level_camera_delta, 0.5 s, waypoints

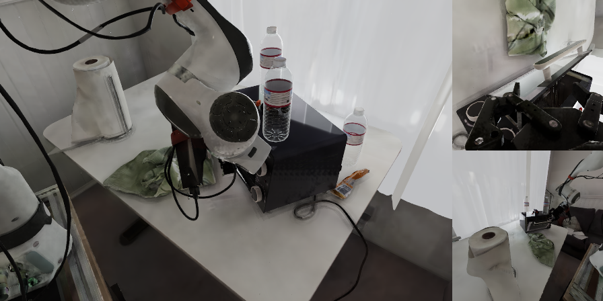R -42 453 578, -12 70 70, -15 -71 68, 86. Camera 634, -4 62 78, 100 6 0

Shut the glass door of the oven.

R515490507500496503501
